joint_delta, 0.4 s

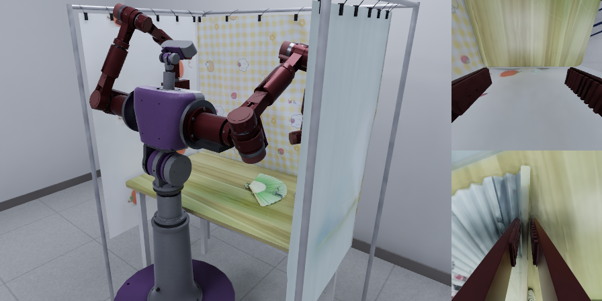R joints 33 89 -75 -96 -47 -37 -27, 442 -444 28, -6 -23 -97, -97 24 0, 11. L joints 106 -106 -71 -98 157 67 111, 378 372 322, 0 -1 -100, -100 -2 0, 92. Camera -810 -966 741, 72 60 -34, 64 -77 0

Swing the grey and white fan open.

R499500500500500500501489
